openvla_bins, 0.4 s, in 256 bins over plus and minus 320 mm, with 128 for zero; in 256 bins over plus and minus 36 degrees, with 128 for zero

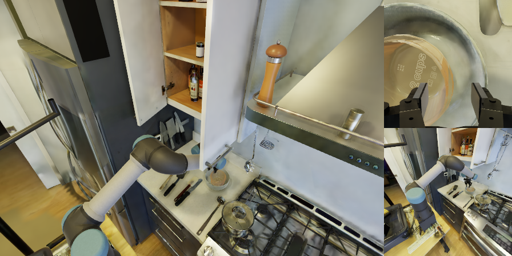R 145 302 1391, 8 85 52, -73 -31 61, 43. Camera 1154, 0 -81 -58

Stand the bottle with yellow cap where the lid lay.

127 122 124 129 128 128 137
